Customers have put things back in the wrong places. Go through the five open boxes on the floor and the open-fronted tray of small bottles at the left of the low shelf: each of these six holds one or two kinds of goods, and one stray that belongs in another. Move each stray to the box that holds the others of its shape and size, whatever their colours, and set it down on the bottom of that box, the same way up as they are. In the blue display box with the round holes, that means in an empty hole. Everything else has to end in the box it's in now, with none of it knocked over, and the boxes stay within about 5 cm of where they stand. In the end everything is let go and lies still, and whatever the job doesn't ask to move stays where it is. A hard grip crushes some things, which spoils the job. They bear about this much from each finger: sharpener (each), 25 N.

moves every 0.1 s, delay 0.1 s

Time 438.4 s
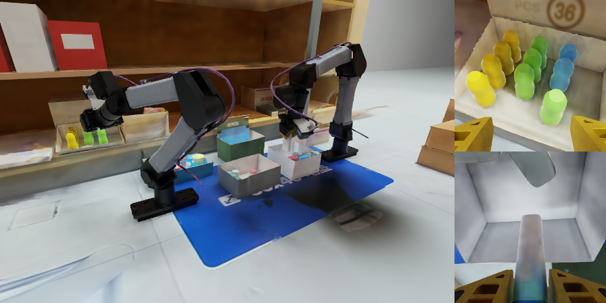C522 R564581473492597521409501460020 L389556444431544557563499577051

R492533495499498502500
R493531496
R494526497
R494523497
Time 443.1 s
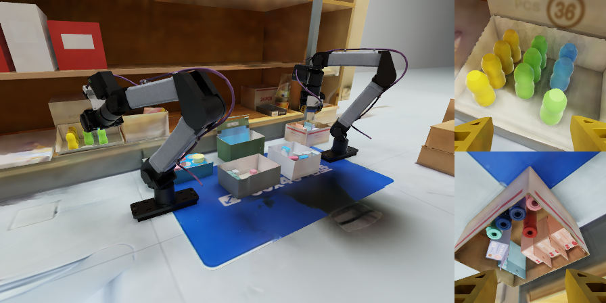C522 R601567526504597526402499518044 L389556444431544557563499577051

R510494503504500498500
R510494503504501498500
R509495503504501498500
R507497502503501499500
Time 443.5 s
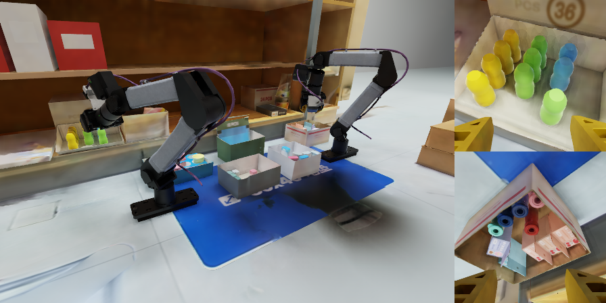C522 R602566526504596528401500517044 L389556444431544557563499577051

R504498502
R502499501
hold
hold
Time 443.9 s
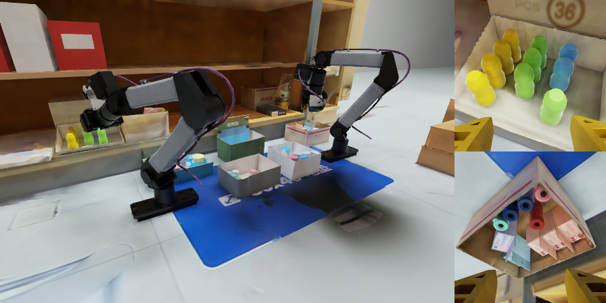C522 R603566527505595530402500518044 L389556444431544557563499577051

hold
hold
hold
hold
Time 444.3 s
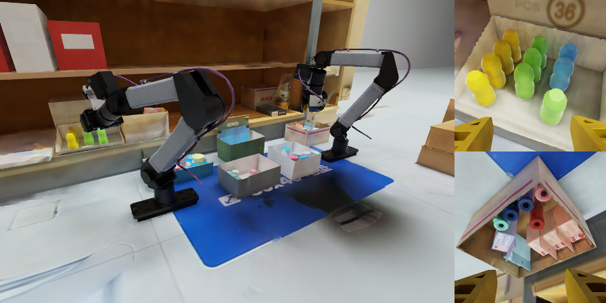C522 R603566527506595530402500518044 L389556444431544557563499577051

hold
hold
hold
hold
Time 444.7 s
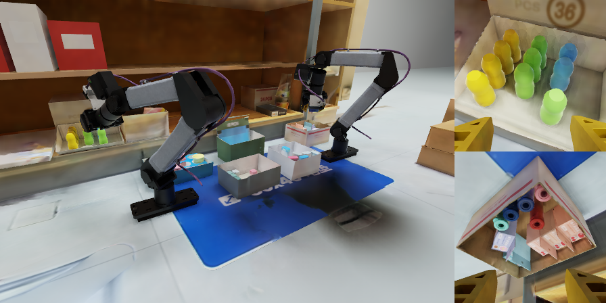C522 R603566527506595530402500518044 L389556444431544557563499577051

hold
hold
hold
